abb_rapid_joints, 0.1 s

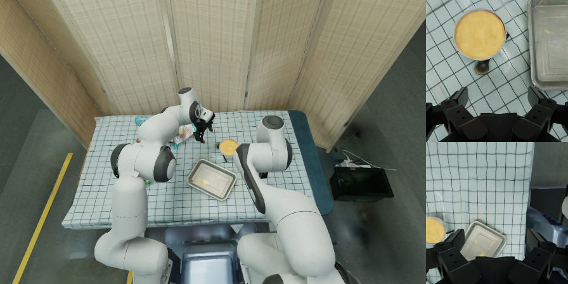R joints 1 -41 1 -153 -1 113 45, 337 -244 316, 2 -2 -100, -100 -3 -2, 85. L joints -12 36 -7 -91 -18 121 68, 628 -11 131, -17 -29 -94, -86 50 0, 85. Camera -138 -46 1253, 54 0 -84, -2 -100 -1
T_ROB_R: MoveAbsJ [0.6,-41.0,0.9,-152.5,-0.8,112.8,45.0], vmax, fine, tool0;
T_ROB_R: g_MoveTo 84.9;
T_ROB_L: MoveAbsJ [-11.7,36.2,-6.6,-90.8,-17.9,121.1,68.2], vmax, fine, tool0;
T_ROB_L: g_MoveTo 84.9;

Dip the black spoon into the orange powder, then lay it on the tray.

T_ROB_L: MoveAbsJ [-11.5,44.7,-7.8,-80.5,-18.1,117.2,70.3], vmax, fine, tool0;
